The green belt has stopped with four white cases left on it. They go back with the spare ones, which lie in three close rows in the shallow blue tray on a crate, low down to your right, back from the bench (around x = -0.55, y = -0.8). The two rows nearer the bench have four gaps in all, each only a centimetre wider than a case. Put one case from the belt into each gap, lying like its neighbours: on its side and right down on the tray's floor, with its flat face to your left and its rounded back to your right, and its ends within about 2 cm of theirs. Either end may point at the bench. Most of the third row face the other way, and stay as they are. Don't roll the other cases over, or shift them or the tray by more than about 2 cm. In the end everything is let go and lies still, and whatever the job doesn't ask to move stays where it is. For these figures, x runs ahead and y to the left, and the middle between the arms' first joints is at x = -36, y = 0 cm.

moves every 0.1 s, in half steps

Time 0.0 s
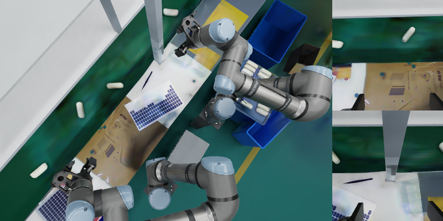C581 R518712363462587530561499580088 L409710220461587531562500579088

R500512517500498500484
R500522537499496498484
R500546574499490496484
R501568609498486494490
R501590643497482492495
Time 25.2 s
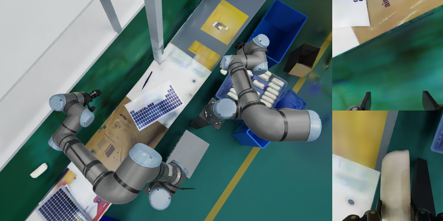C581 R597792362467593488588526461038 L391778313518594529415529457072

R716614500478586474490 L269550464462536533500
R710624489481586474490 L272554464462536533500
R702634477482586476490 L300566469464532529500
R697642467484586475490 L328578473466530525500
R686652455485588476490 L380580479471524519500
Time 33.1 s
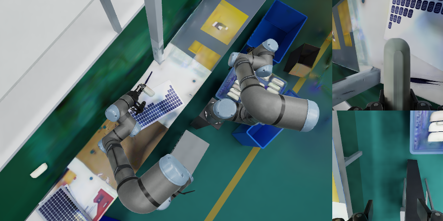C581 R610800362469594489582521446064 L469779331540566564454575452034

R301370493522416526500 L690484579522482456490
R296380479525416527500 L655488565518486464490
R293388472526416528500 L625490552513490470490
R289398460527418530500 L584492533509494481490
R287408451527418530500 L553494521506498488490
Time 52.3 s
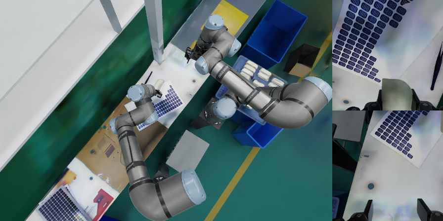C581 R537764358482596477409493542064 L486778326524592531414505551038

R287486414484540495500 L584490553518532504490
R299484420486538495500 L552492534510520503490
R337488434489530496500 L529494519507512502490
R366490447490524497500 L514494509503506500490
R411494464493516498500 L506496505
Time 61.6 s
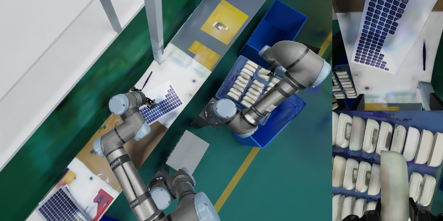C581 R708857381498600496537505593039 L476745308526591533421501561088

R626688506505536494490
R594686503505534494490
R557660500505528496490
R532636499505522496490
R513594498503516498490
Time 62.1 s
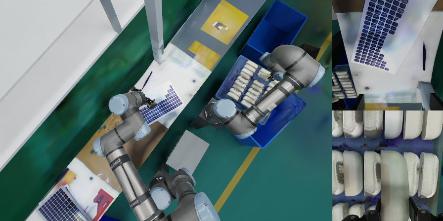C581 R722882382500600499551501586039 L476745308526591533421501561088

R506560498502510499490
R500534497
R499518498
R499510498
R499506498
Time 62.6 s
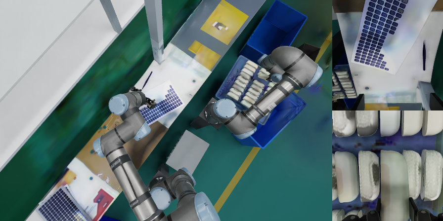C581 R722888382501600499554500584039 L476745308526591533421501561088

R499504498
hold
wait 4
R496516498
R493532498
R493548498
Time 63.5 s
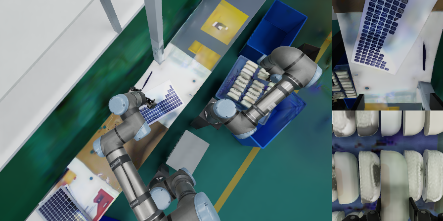C581 R722890381501600499554500584039 L476745308526591533421501561088

R496558498
R497562500
R498562501
R498558501
R498552501
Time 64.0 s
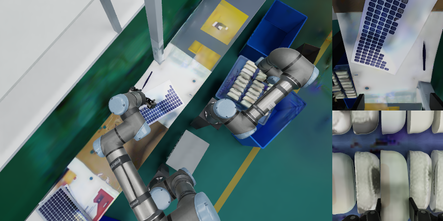C581 R721899381501600499554500584039 L476745308526591533421501561088

R498536501
R500524503
R500512503501500502514
R500506503501500502513
R501504502501500502513
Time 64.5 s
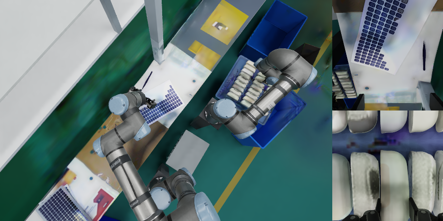C581 R721902381500600499554500584039 L476745308526591533421501561088

R500502500501500502513
R499502498500500500512
hold
hold
hold
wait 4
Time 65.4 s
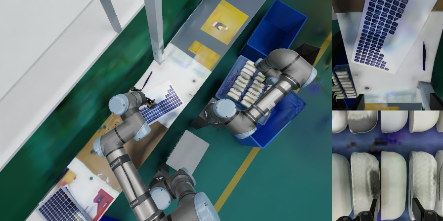C581 R721903381500600500554500584052 L476745308526591533421501561088

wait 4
R501478502
R501458502
R501412502
R501374502
R501334502500500500536
R500306500500500500536
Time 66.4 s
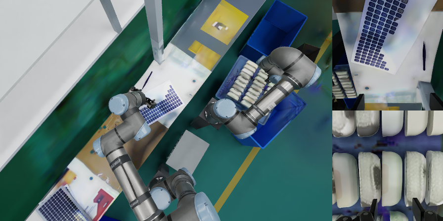C581 R721889381500600499554500584052 L476745308526591533421501561088

R500304500500500500536
R500310500500500500536
R499344498500500500524
R499374498500500500508
R499414498
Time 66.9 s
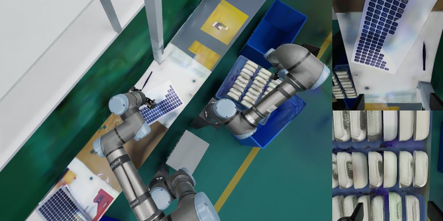C581 R721864381500600499554500584088 L476745308526591533421501561088

R500446500
R500470500
R500484500
R500492500
R500496500
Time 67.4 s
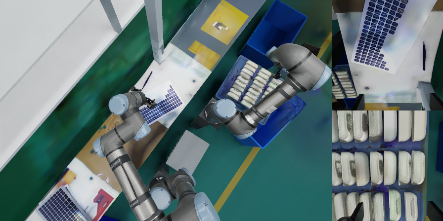C581 R721859381500600499554500584087 L476745308526591533421501561088

hold
hold
hold
hold
hold
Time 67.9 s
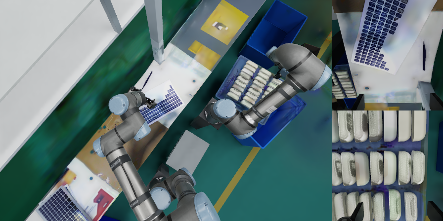C581 R721858381500600499554500584087 L476745308526591533421501561088

hold
hold
hold
hold
hold
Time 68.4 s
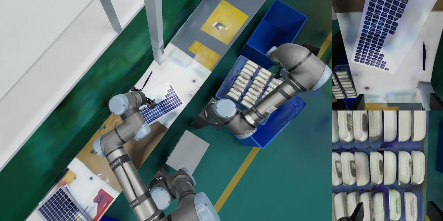C581 R721858381500600499554500584087 L476745308526591533421501561088

hold
hold
hold
hold
hold
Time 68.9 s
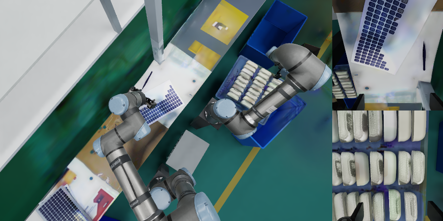C581 R721858381500600499554500584087 L476745308526591533421501561088

done
